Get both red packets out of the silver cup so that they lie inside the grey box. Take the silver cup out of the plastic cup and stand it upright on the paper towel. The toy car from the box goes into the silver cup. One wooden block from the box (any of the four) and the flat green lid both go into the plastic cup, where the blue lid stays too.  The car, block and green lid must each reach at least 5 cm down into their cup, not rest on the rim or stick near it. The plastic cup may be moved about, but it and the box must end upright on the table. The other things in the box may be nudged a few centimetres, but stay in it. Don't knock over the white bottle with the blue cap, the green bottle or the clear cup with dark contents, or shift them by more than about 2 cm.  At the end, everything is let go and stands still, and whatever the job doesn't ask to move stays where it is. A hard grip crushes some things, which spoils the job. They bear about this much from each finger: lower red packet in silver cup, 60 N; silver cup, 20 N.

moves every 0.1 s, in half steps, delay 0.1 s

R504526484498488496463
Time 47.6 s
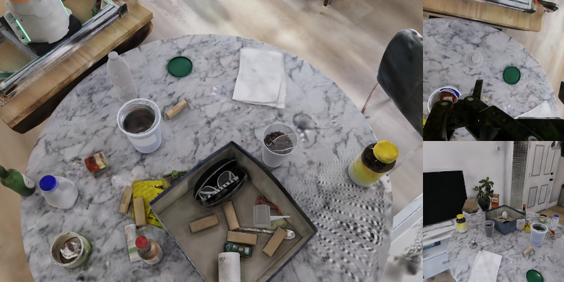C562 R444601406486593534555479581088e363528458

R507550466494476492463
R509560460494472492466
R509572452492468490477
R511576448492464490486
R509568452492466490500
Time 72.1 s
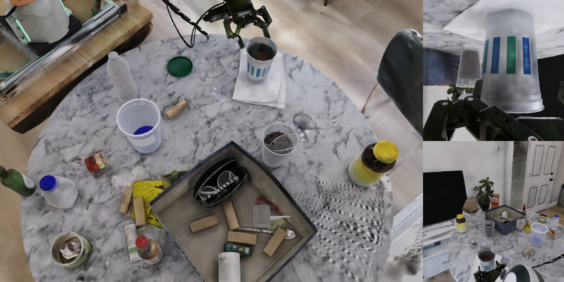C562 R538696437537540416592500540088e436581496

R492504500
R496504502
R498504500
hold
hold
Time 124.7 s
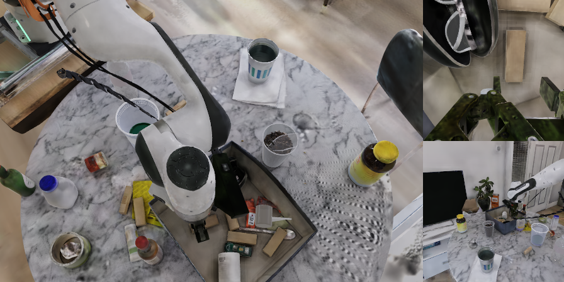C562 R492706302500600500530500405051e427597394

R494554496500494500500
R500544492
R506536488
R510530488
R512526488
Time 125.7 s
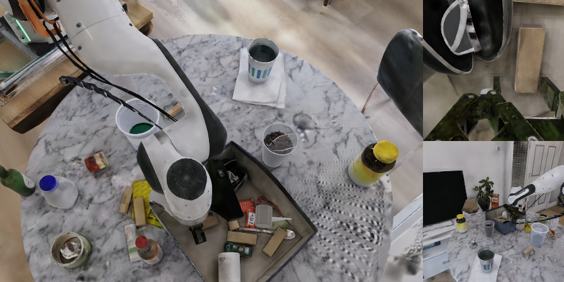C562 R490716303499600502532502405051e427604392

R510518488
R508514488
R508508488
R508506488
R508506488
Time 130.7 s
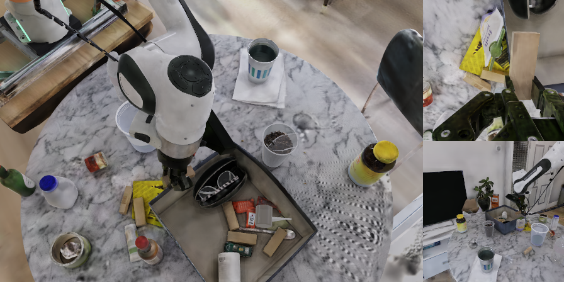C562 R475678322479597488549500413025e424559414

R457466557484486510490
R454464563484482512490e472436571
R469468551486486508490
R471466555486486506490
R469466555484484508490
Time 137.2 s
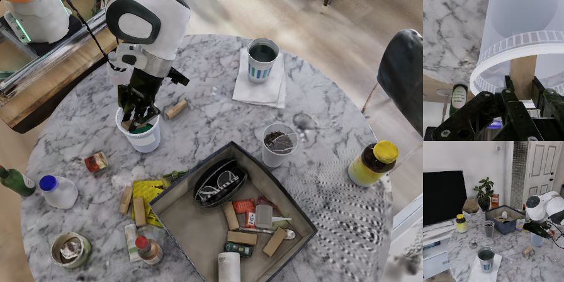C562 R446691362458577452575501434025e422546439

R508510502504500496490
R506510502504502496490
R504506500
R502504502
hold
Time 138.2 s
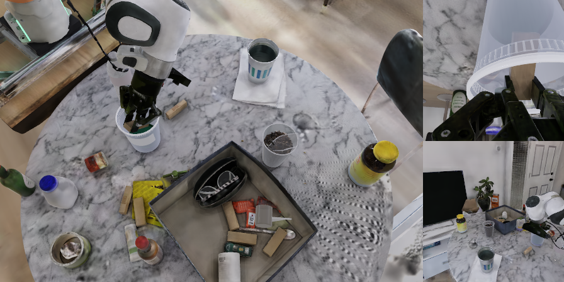C562 R447693362459579454575500433025e422546438

R500498500500498500514
R500498500500498500507
R500498500500498500507
hold
hold
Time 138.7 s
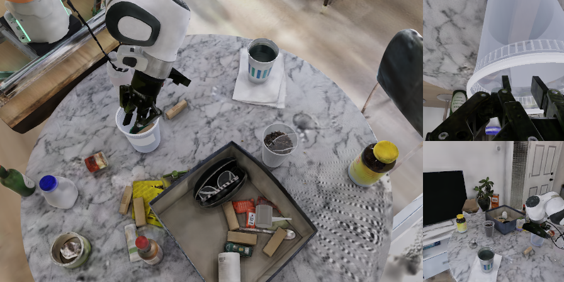C562 R447693362459579454575500434032e422546438

hold
hold
hold
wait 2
R498496500
R498492500
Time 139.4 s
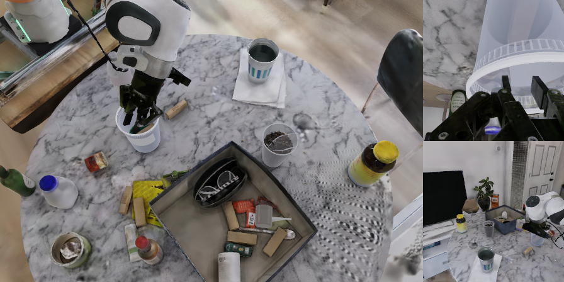C562 R447692362459579454575500434032e421545438

R500464504
R504434508
R508396508
R508366508
R522378489504510490500
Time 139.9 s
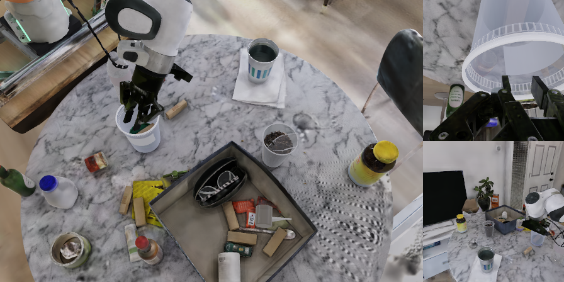C562 R449683361460578452576499435032e417542439

R531402471505518480500
R541440449507526474500
R546468433505528474500
R548490433505526476500
R556502429503526476500
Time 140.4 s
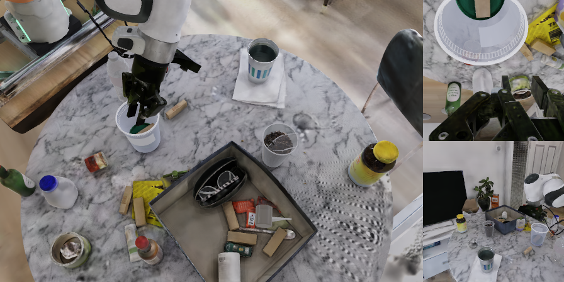C562 R457670353467585460566490426032e409538437

R562512424503526474500
R562516428503524476500
R566516426503524476500
R570516424505524474500
R566516428505522476500
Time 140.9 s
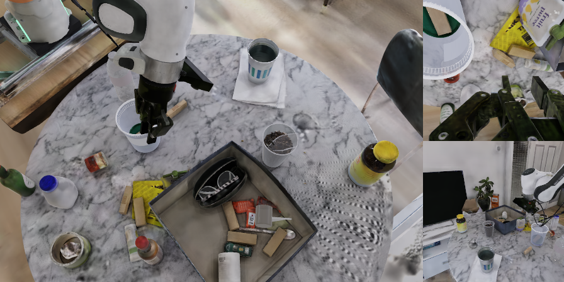C562 R466671341477591466552482417032e414542432

R568516424505524474506
R570516422505526474506
R568516428505524474500
R570518426505524474500
R574518424505524472500
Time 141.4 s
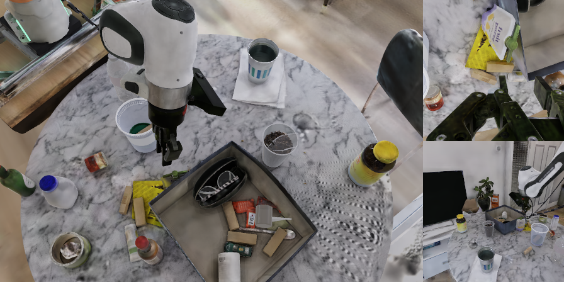C562 R476671328488595470536476410038e419548425

R570518430505524474500
R572518426505524472500
R574518424507524472500
R572518430507524472500
R574518426507524472500
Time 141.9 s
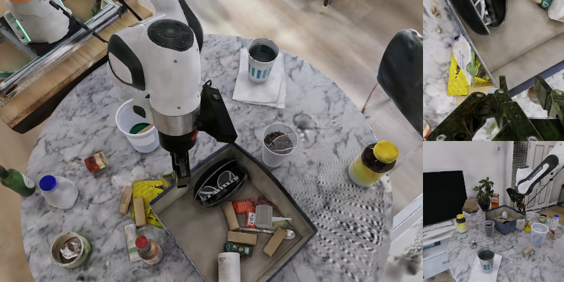C562 R486672315500596472518473406038e423556417

R576520424507526470500
R574518428507524472500
R574520426507526468500
R578522424507528466500
R570522432507526470500
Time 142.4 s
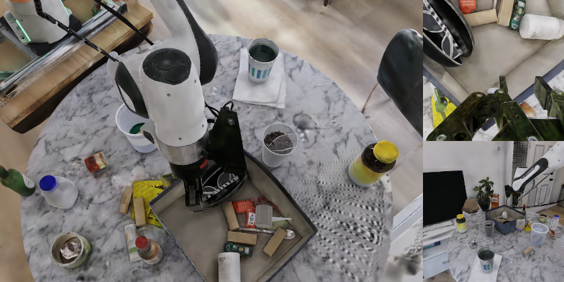C562 R497672302513595473502472404038e425565409

R568538432509528470500
R570554434509528468500
R561578448507522474500
R547596459506516482500
R537598471506512488500
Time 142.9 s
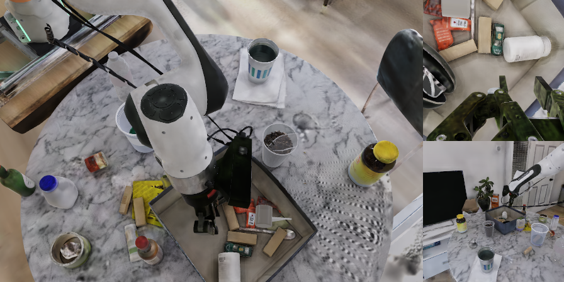C562 R504681293522594473488475404038e427578401

R532588481506510490500
R528572487506508490500
R524556491506508490500
R520546493506508490500
R516536494506508492500
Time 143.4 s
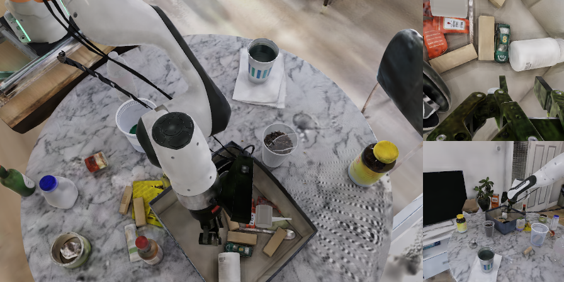C562 R506694291522594473487475404038e429588398

R516532496506508492500
R514528496506508492500
R514526496506508492500
R514526498506508492500
R514528498506508490500
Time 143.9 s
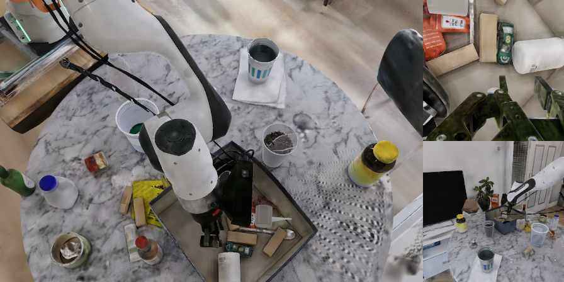C562 R507698291522594473487475404038e429592397

R512522498506508490500
R512518498506508492500
R512512498506508492500
R512508498506508492500
R512506500506508492500
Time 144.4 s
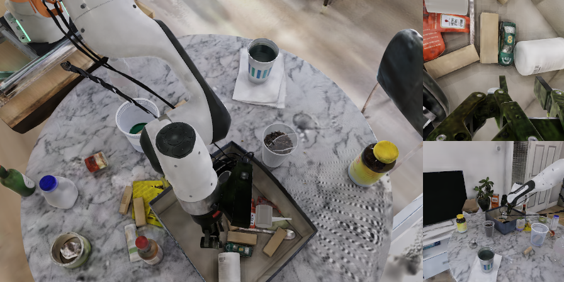C562 R507700290522593472487475404038e429594396

R510508500506508492500
R508508500506508494500
R506506500504506496500
R504504500
hold
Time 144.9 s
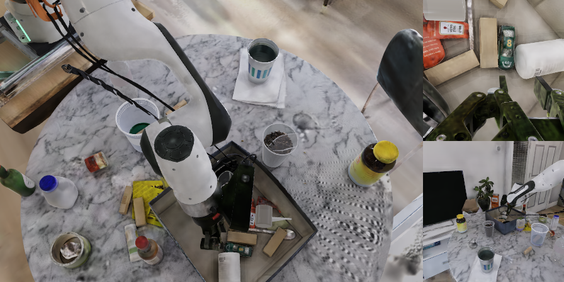C562 R508701290525593473482477404038e429595396

hold
hold
R498498502
R496498502
R496500502
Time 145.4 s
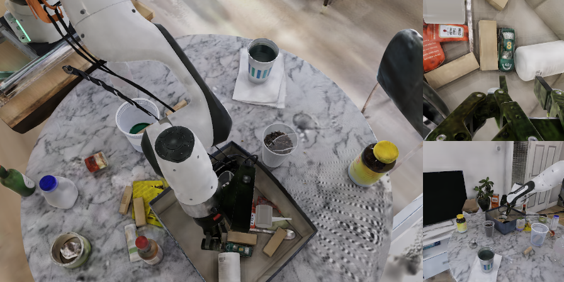C562 R509701290525593473482477404038e429596395

R496500502
R496498502
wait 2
R490516500
R482532498
R476548499500502500500
R476558499
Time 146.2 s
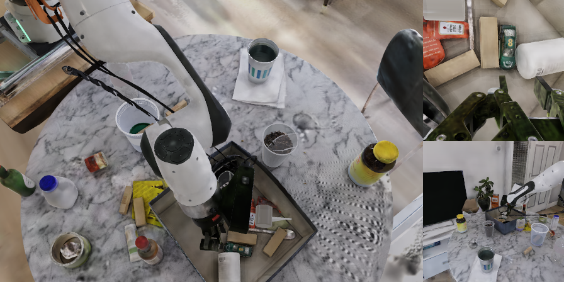C562 R507704290524594474482478404038e429597395

R484554498
R496546498
R504540496
R510536496496498496500
R514532492496498494500
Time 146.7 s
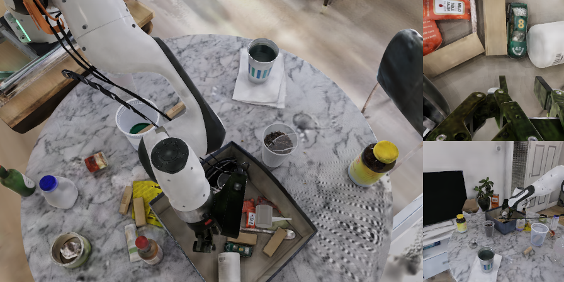C562 R503712291522594476481480404038e428601394

R518530488496498494500
R524524485496498492500
R528518483498496490500
R532514485500496488500
R534512485500496488500
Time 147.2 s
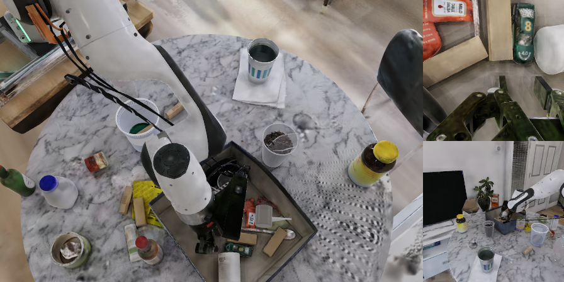C562 R506716291525594476480481404038e428606393

R534508485502496486500
R534508487504494484500
R528506489502494488500
R524506489502494488500
R526504489500496488500
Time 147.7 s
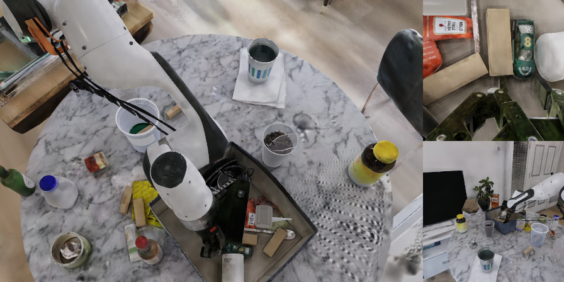C562 R510717290531593479480485403038e426612391

R526504489500496486500
R526504489500496486500
R526504487500494486500
R522504489500494488500
R518504492500496490500
